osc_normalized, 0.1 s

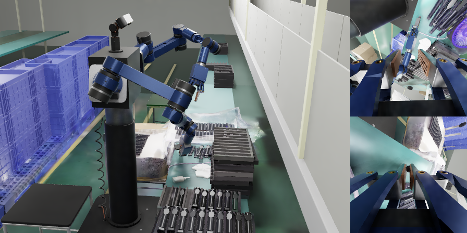R 263 90 29, -22 67 -71, -23 67 70, 6. L 320 141 336, -20 -55 -81, 86 30 -41, 34. Camera 430 -1775 928, -10 93 -34, 99 11 0

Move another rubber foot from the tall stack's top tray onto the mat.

[-0.003, 0.001, -0.004, 0.000, 0.000, 0.000, 0.90, 0.000, 0.000, 0.000, 0.000, 0.000, 0.000, 0.06]
